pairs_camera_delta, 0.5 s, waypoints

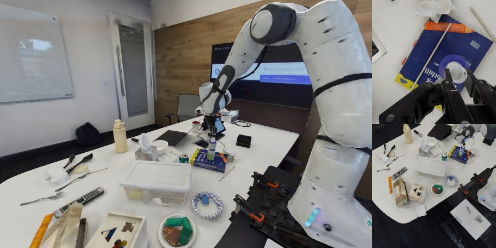R 180 71 993, 22 84 50, 17 47 -86, 23. Camera 621, 3 -95 -32

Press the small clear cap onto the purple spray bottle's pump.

position x=-3 y=+1 z=+3 rotation rx=-1.5 ry=+0.0 rz=+0.0 grip=-22
